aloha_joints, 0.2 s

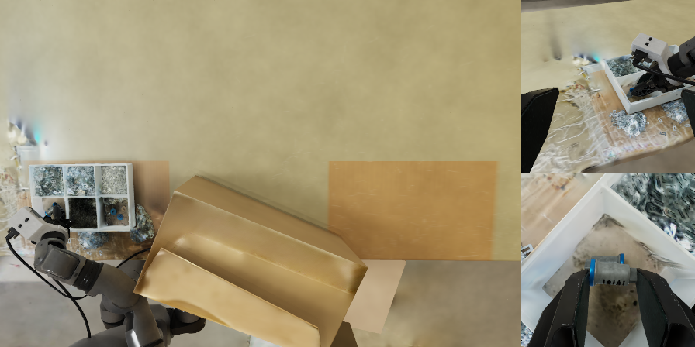R joints -92 9 29 42 74 67 -37, 325 151 31, 42 42 -80, 67 -74 -4, 29. L joints 46 64 118 -22 -89 72 -40, 164 278 227, 89 -36 -28, -36 -93 2, 82. Camera 523 -384 950, -11 4 -99, 0 -100 -4
[0.811, 1.120, 2.055, -0.390, -1.550, 1.251, -0.702, 1.00, -1.606, 0.158, 0.512, 0.725, 1.284, 1.165, -0.649, 0.35]

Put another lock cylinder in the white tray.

[0.811, 1.120, 2.055, -0.390, -1.550, 1.251, -0.702, 1.00, -1.613, 0.168, 0.528, 0.707, 1.273, 1.167, -0.660, 0.00]
